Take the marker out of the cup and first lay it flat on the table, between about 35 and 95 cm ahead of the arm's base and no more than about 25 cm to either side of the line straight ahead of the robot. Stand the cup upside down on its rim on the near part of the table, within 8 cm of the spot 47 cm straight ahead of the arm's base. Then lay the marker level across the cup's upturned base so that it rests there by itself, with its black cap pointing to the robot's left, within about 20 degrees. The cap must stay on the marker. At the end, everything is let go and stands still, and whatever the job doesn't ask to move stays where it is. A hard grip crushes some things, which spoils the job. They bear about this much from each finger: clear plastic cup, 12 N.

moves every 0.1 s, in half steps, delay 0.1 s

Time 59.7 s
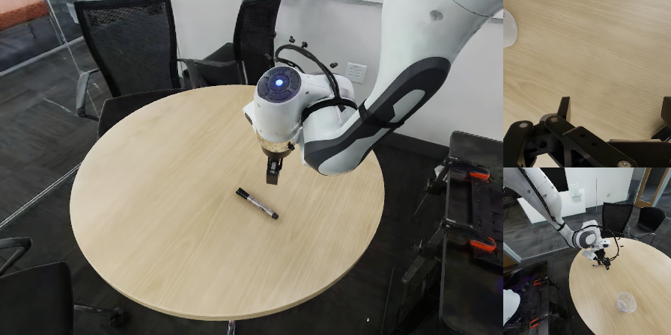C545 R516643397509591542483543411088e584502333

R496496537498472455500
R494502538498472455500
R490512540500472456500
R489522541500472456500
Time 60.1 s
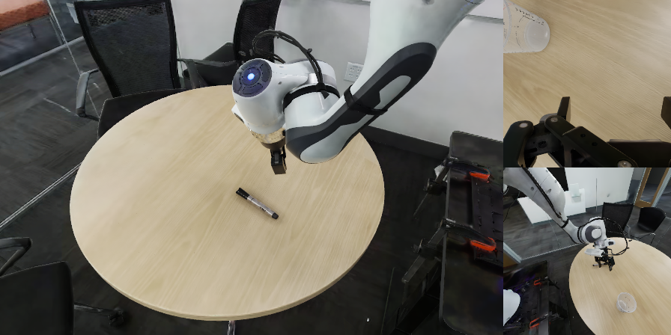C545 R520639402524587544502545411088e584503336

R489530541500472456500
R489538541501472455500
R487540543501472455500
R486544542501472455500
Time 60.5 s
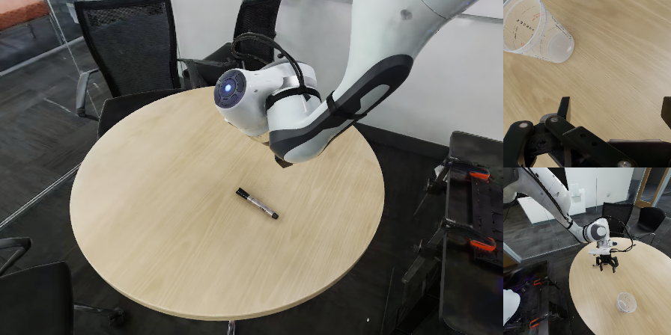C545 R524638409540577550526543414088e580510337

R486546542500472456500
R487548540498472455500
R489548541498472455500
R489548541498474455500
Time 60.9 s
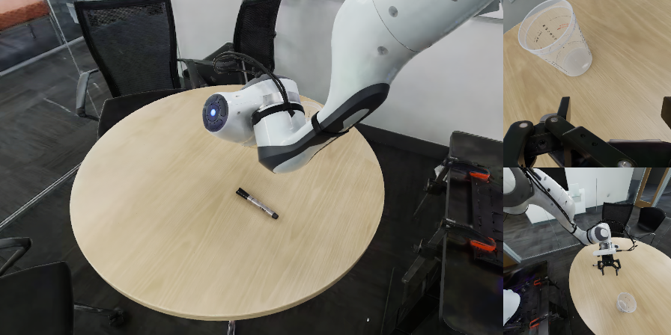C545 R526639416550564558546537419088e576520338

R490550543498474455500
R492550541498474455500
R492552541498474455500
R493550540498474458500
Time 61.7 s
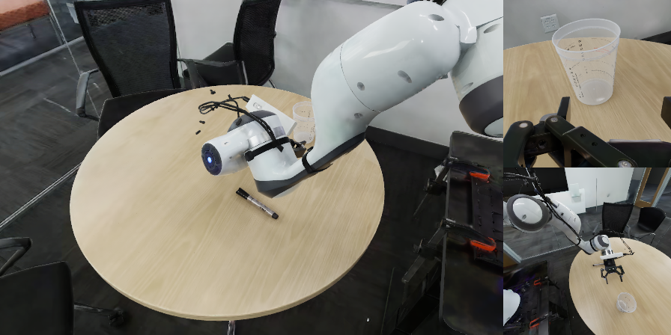C545 R530643428559538572573513433088e573540340

R486536515497490483500
R489536517495488482500
R492540517496488480500
R494542519496488480500
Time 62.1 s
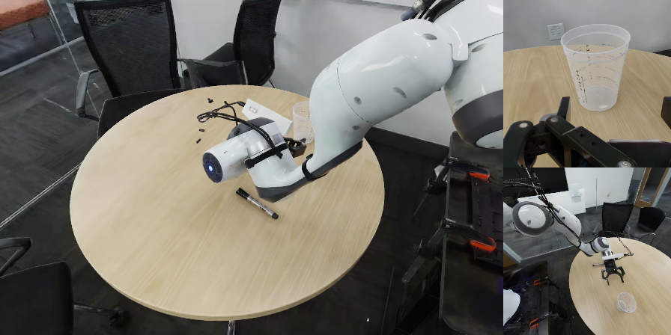C545 R531643430558532575577507437088e573545341

R493540513494492486500e504548523
R490540507494494492500e504540523
R489538500493496496500
R490538496490498499500
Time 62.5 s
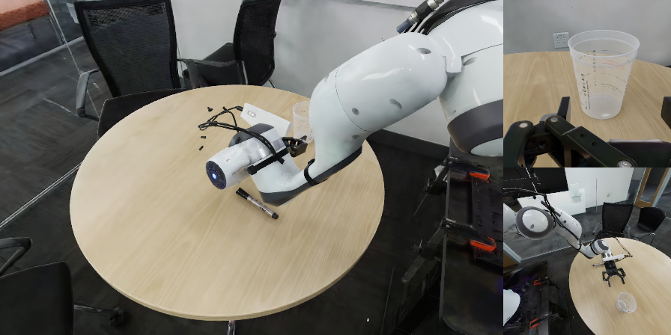C545 R531643433558526577580503440088e573548341

R490538493490500499500
R491538492490500499500
R491534495492500500500
R491524497
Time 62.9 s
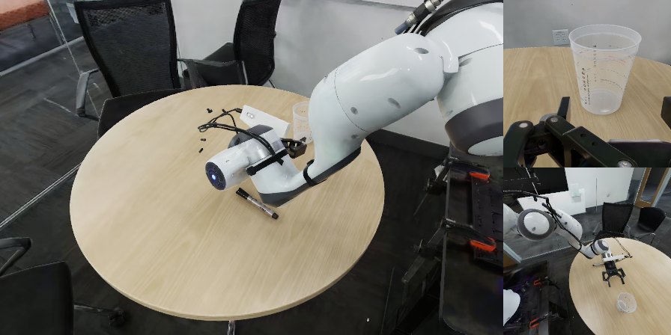C545 R531646432558528577580500440088e573549342

R493512499
R494504497
R497498497
R500498497
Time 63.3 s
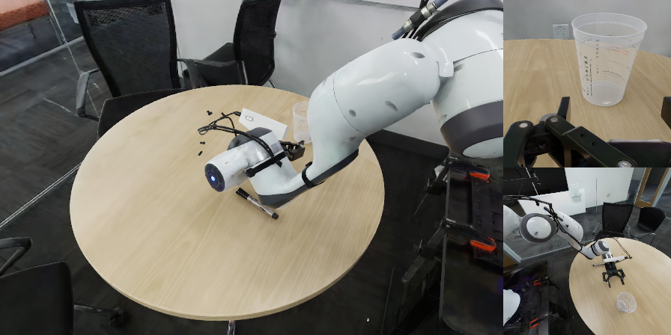C545 R530648433557529577580500440088e574551344

hold
R503498497
R503498497
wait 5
R519510521
R536520544
R536520547
R540526562
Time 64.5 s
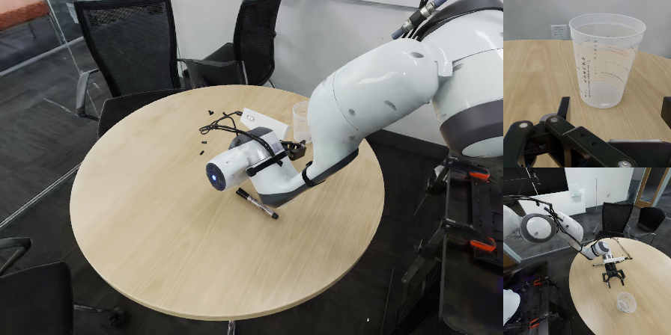C545 R532649434559529576579499439088e574551345

R541526571
R529520557503494503500
R527518556504494504500
R525518553506492503500
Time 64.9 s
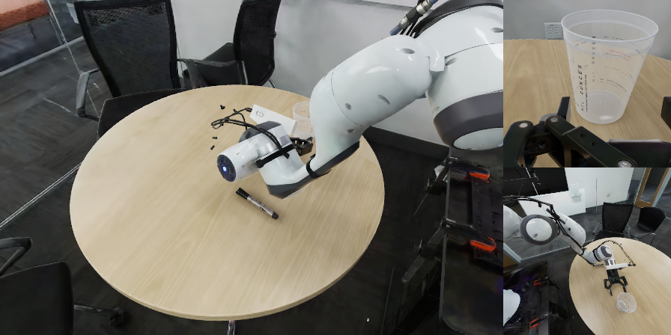C545 R538652441560530574578498438088e574552348

R517514543506492503500
R517514543504492504500e502496521
R514512543504492504500e504496523
R511512535503494506500
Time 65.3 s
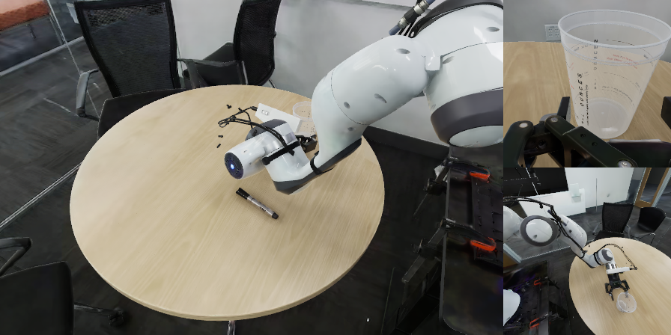C545 R542654446560529575579498438088e574552350

R511514529502496504500
R509514525500496506500
R505514521502494504500
R508516521502494504500
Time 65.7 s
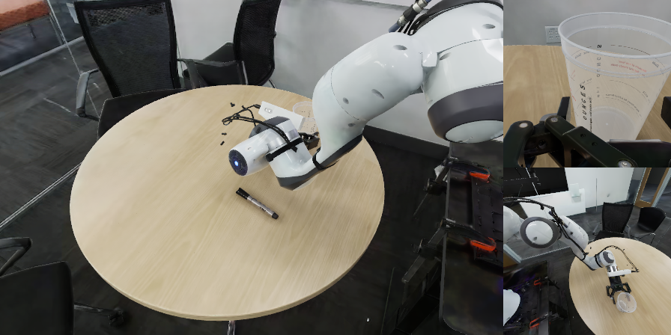C545 R544654450560528575579498438088e575552352

R508516521502494504500
R506514520502494504500
R504514520503494506500
R504512520503494506500
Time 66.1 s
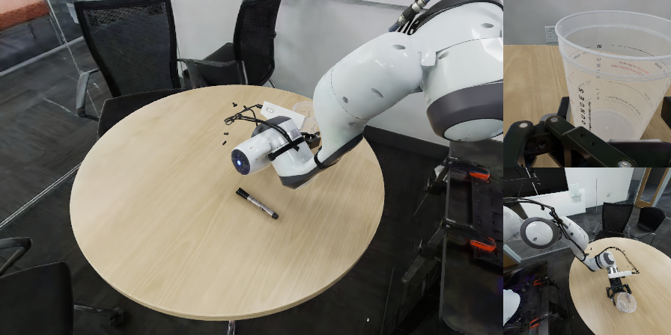C545 R546655451560528575579498438088e575552353

R502512518503494506500e503492517
R502510518502494504500e503492517
R502512515500496506500
R500508511500496506500
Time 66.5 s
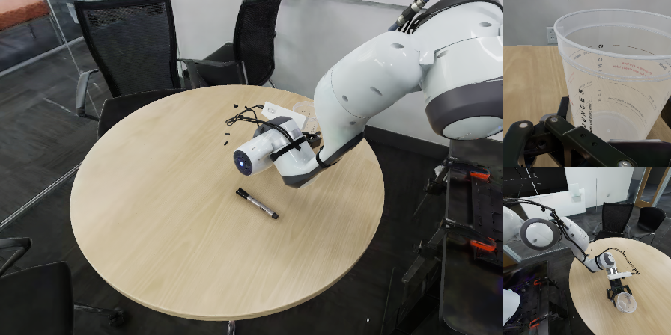C545 R546656453559528576579498439088e575552354

R496504507500496506500
R495504506500496506500
R495504506500496506500
R493504507500496506500
R493504507500496506500
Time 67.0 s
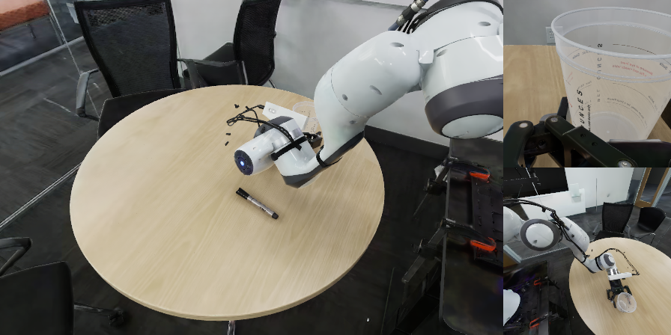C545 R547656453559528576579498439088e575552355

R497504506
R499502504
hold
hold
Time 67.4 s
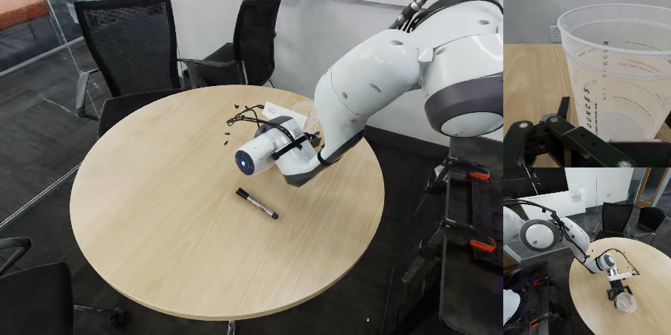C545 R546657454557529577580500440088e575552355

R503498497
R503498497
hold
hold
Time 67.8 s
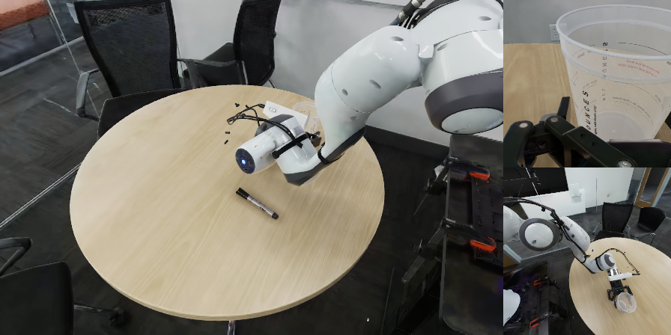C545 R546657454557530576580500440088e575551355

hold
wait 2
R500500500501500499490
R500500500501500499490
R500500500500500500493
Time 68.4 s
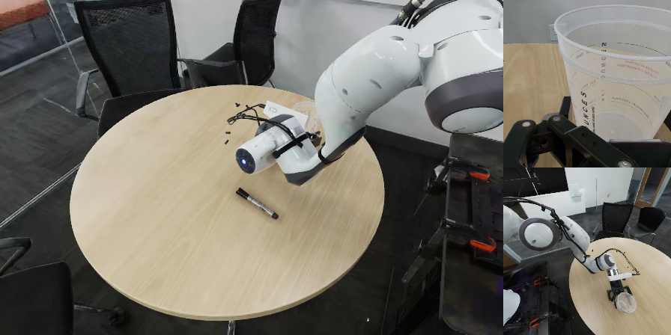C545 R546657454557530576580500440082e575551355

R500500500
R500500500
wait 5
R499486501
R500474503
R500450503
R503430503
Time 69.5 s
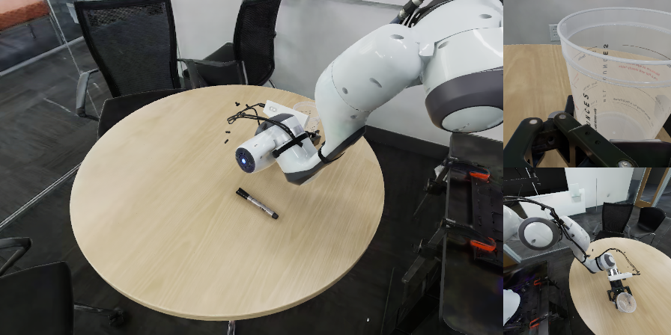C545 R546656454558530576580500440078e575549355

R503404503
R504386501
R507412498
R508444497
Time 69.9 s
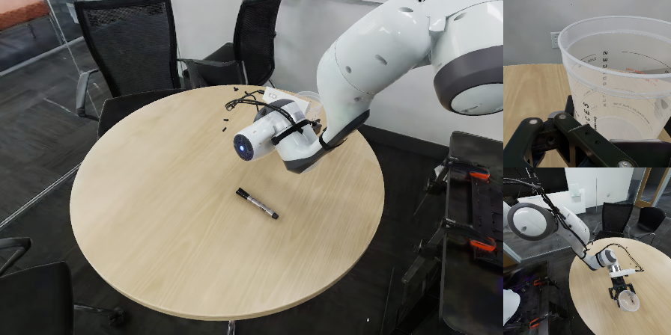C545 R545644455558529576580502439078e574541354

R508474497
R508490500
R506496503498496496500
R502494504
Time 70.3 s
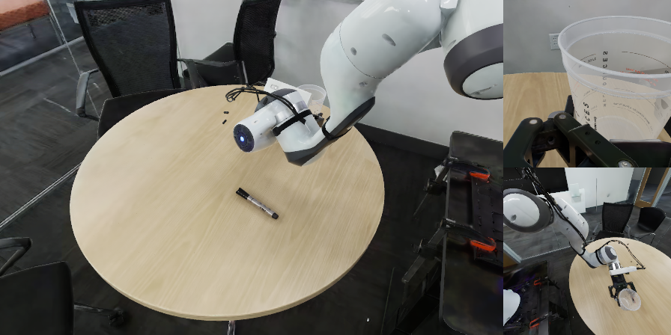C545 R546640454558530576579501439078e575535353

R499492504
R497492503
R497494503
R499496501
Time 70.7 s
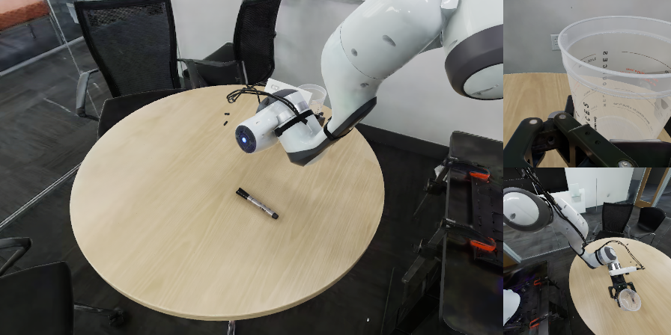C545 R547639454557529577580500440078e575534352

hold
hold
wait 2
R500502500528514534500
R500502500556528572500
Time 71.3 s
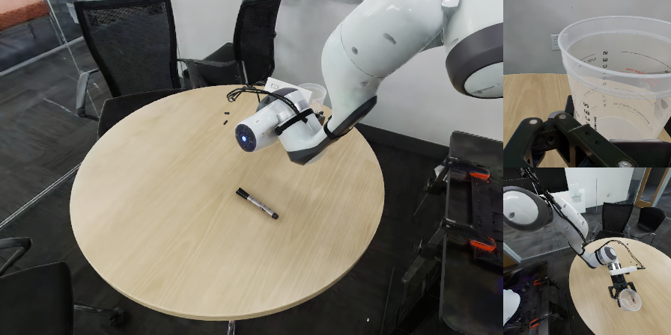C545 R547639454557529577580502440078e575534352

R500502500576540601500
R501506496586546613500
R501510496589548619500
R500514497593548620500
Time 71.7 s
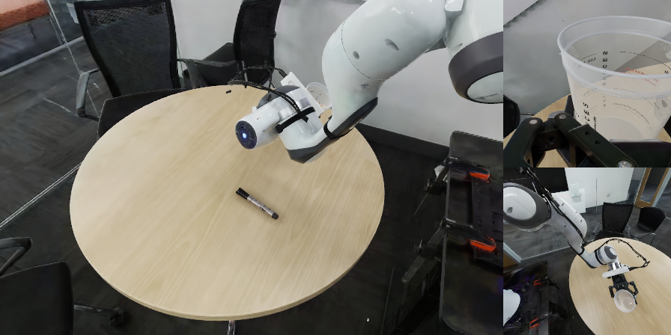C545 R547637454557530576554557438078e574534349

R501516499595548621500
R500516500595548621500
R500516500595548621500
R500514500593548620500
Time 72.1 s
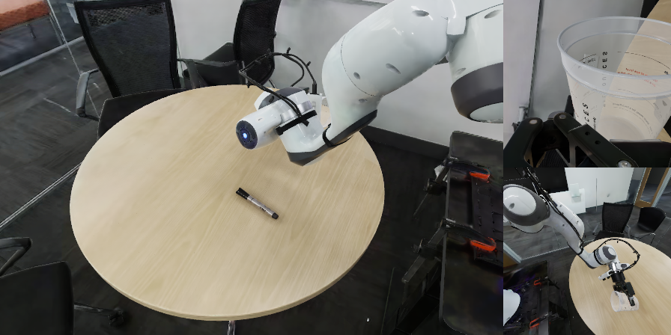C545 R547638454558530576491595469078e573537343

R497514500593548620500
R497514500595548618500
R497516500595548618500
R496518502595546618500e502554472
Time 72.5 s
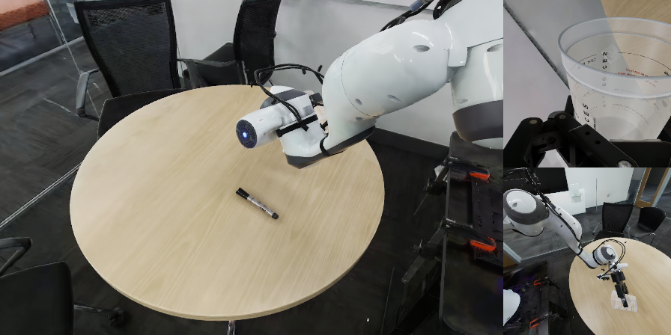C545 R546638454559531575435573521078e573541337

R499518472571524588500e504528449
R505520442546504556500
R511516418527492533500
R516510403519484521500
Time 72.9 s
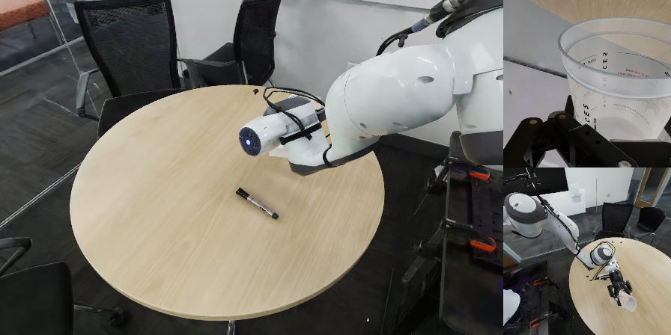C545 R546640451554530578416527547078e574544329

R518504399516480518500
R521500402513480515500
R523496404512480514500
R523496404509480514500
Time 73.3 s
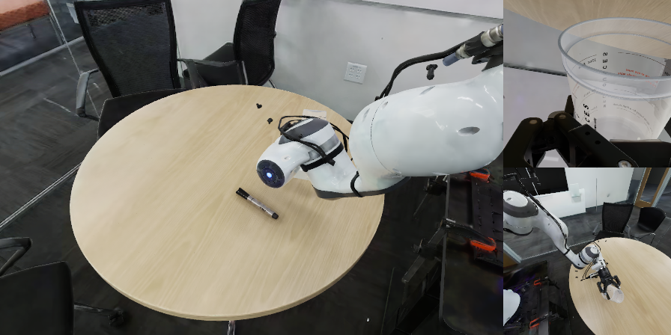C545 R547642436543528586410516540078e578543312

R522496409509482514500
R519496409509482514500
R518498407509480514500
R515500410509480514500
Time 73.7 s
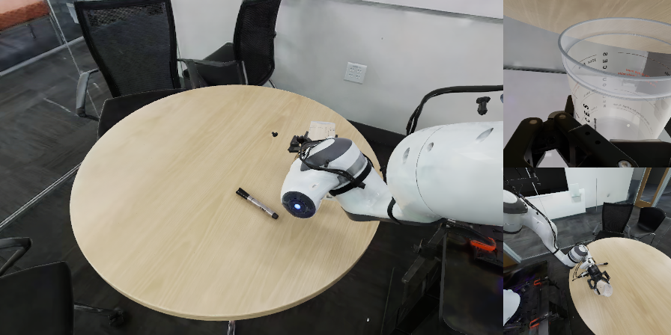C545 R549641422532525591405508531078e585541296

R512510413509484511500
R510522416507486510500
R502534433504492507500
R495538449502498504500e507506493
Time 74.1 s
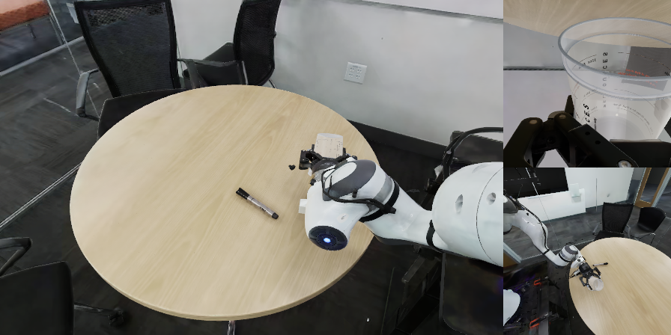C545 R551642408521523595402502521078e593541285

R493534463499502504500e495502506
R490530469
R489522476
R489520473497504503500
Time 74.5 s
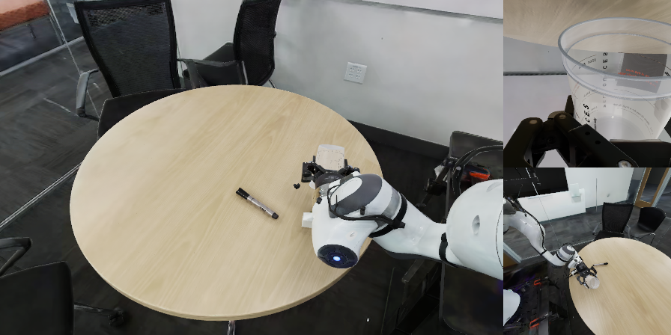C545 R551646402518524595402501519078e596542282

R491520472496506502500
R492520471496506502500
R492520473496506502500
R493522472496506502500
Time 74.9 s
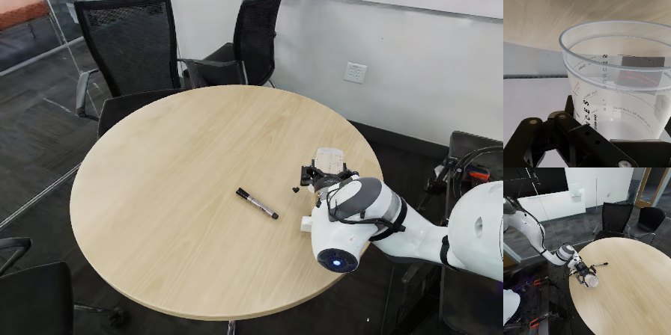C545 R550647400518526595402500518078e596541282

R495522473496506502500
R495522473496506502500
R493522475496508502500
R495518479496508502500
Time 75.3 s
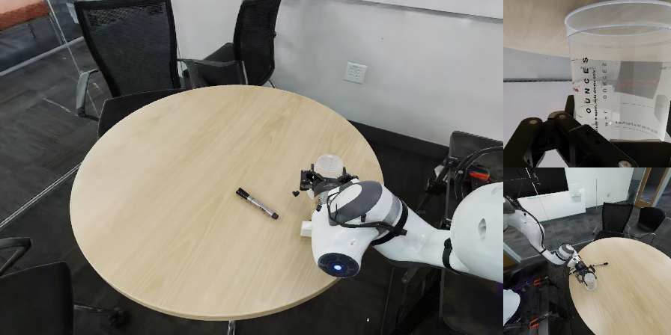C545 R549649397517528594402501518078e596540282

R497516483497508503500
R500514489499508501510
R501514490499508501510
R501514490499508501508
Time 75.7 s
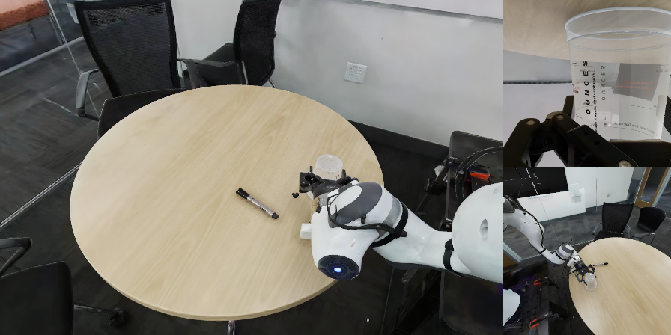C545 R549649396517529594402501517085e596540282

R501514490499508501500
R500512492499508501500
R498510496499506501500
R497506500
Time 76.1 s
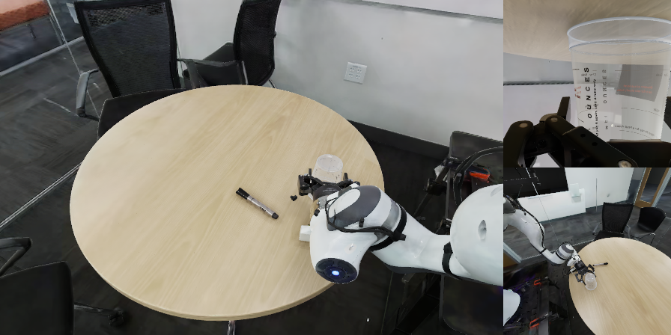C545 R549650395518529594402500519088e595540283

hold
hold
hold
hold
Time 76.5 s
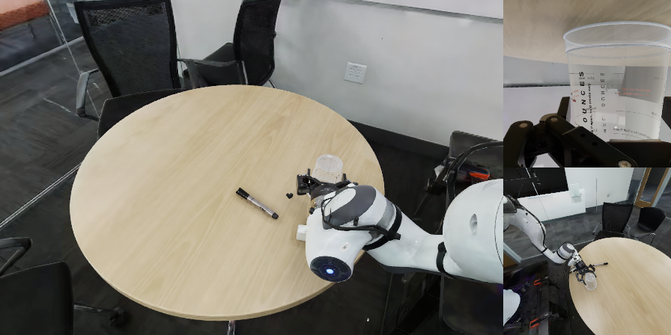C545 R548651395520530593402500521088e594540284

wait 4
R501496499
hold
hold
hold
R501496501
R501496501
R501496501
R501496501
hold
hold
hold
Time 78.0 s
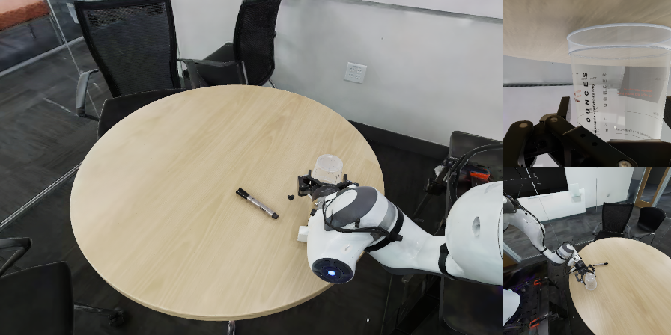C545 R549651395520529593402500521088e595539283

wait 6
R495468476
R490434452
R486404430
R487388414
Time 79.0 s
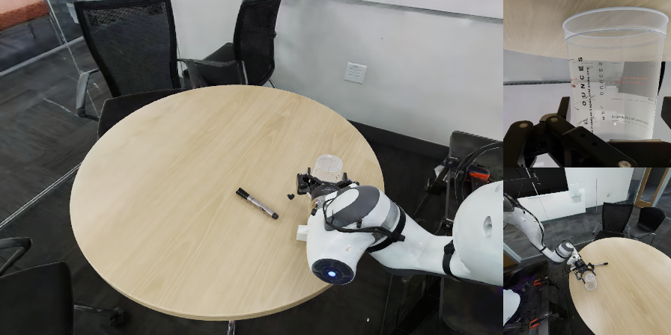C545 R547646392519529594402498520088e597536282

R483404427488496492500
R478426447478490488500
R469454474468482484500
R462472494461476483500
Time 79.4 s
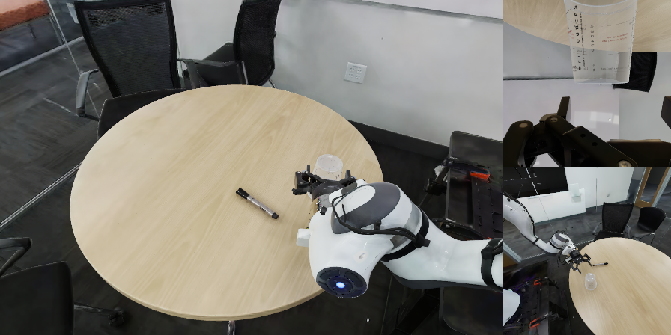C545 R543632381517532593402501517088e603523279

R453486503456470483500
R451492503454470482500
R449494502453468483500
R445494498451468482500
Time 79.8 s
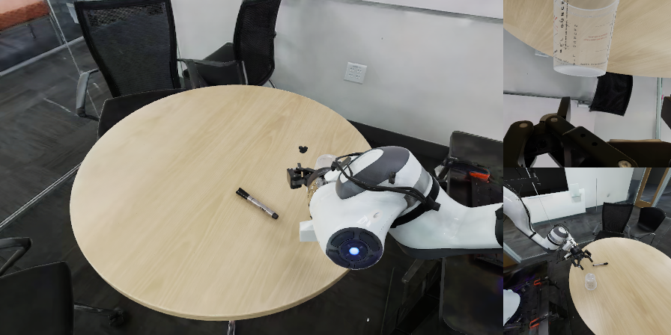C545 R537629380507547588401510503088e603511284

R443494496451468482500
R443494494451468482500
R442496495451466485500
R442502492451466485500
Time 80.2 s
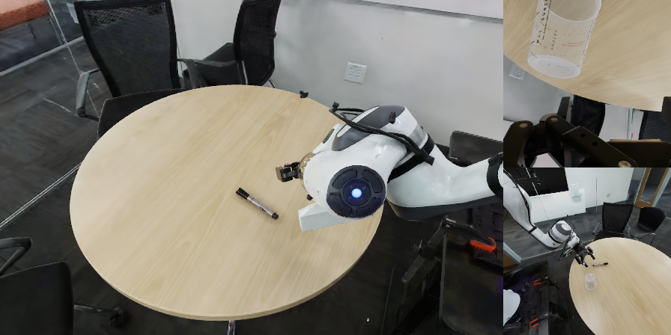C545 R529628381500565576402517486088e601500296

R442510489451466485500
R440514488451466485500
R432516488453464486500
R427518490454464487500
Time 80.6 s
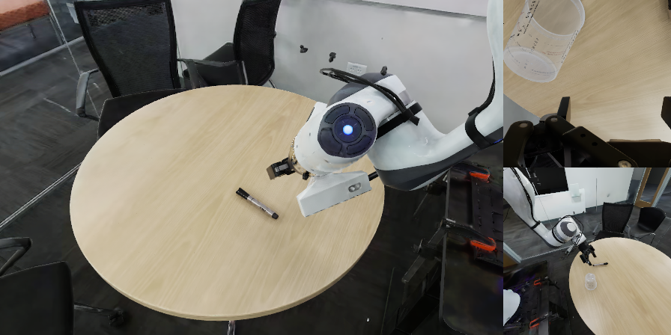C545 R523630380496581559407519467088e597492312

R425524493454466487500
R426530494456466489500
R425536496456466489500
R428540498456466489500
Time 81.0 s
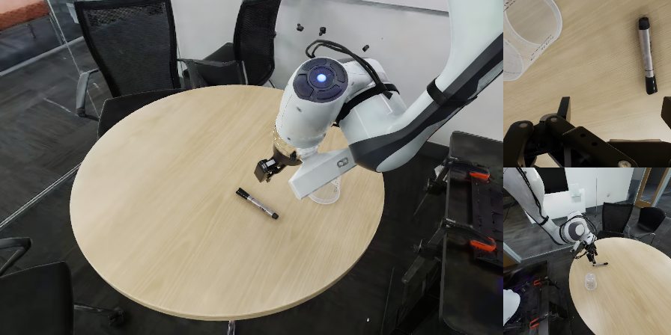C545 R516633378495592538415516449088e595489332

R433542498461468489500
R442542501464472489500
R448544498471476490500
R459544497480484492500
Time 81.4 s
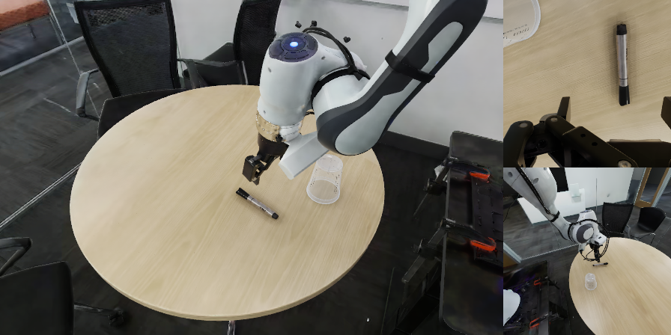C545 R508635378495598518425509435088e593491348

R465544497483486492500
R469544495483488492500
R469542495483488492500
R469540501484490493500
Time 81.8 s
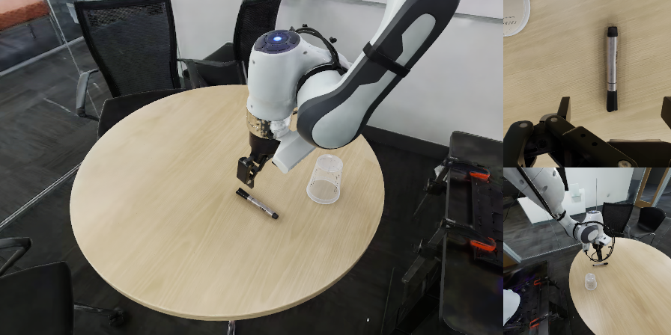C545 R505637377497599510430505429088e592494354

R469538504484490493500
R470538502484490493500
R473536502486492495500
R479534502490496496500
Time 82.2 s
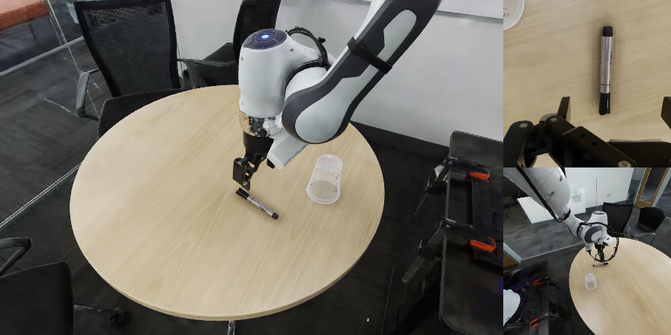C545 R503639377499600504434503425088e590497358

R483530501491498497500
R487528499494500497500
R489526500494500497500
R489524500494500497500
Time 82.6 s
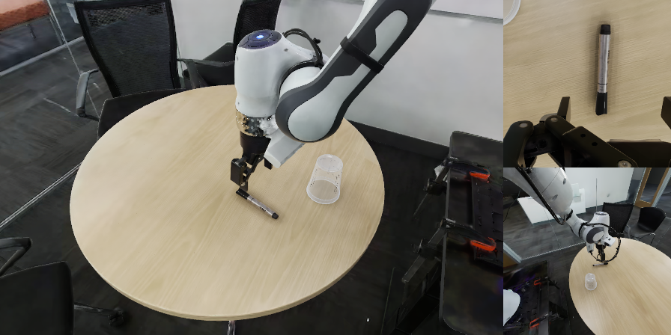C545 R502640377500600503435502424088e590499360

R490522502
R492518503
R496510502
hold
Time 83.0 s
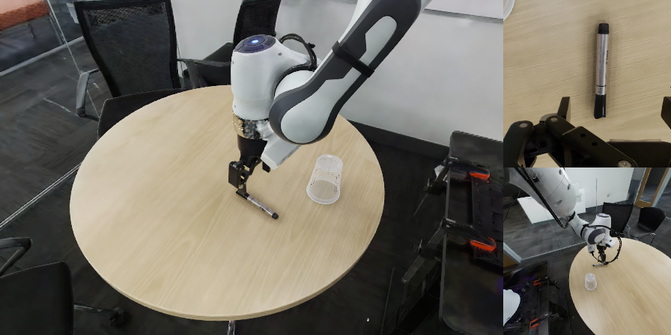C545 R500643377501600500435501424088e588501361

hold
R501494499
R503494500
R506496500
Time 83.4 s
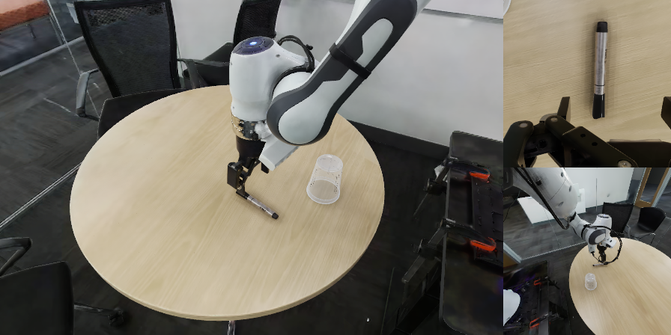C545 R500644377501600500435500424088e588502361

R506496500
R506496500
R506496500
R506496500
R506496500
R510522501500502500460
R514546502500502500460
R516568504500504500460
R512582508501504501462
